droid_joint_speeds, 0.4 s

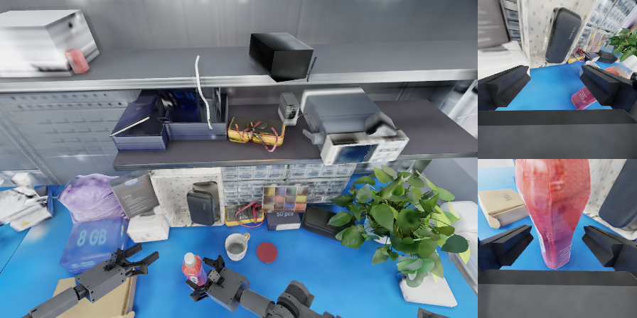R joints 107 -105 -124 -55 16 8 -15, 402 151 103, 49 73 -47, 83 -56 0, 74. L joints 114 100 -95 -89 91 -26 -98, 446 310 174, 72 -55 -43, -46 -84 29, 74. Torso joints 117. Base. Camera 104 4 932, 72 0 -70, -1 -100 -1

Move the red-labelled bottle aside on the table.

[0.05, -0.02, -0.01, 0.08, 0.00, -0.03, 0.01, 0.00, 0.00, 0.00, 0.00, 0.00, 0.00, 0.00, 0.00, 0.00, 0.000, 0.000, 0.000, 0.000]
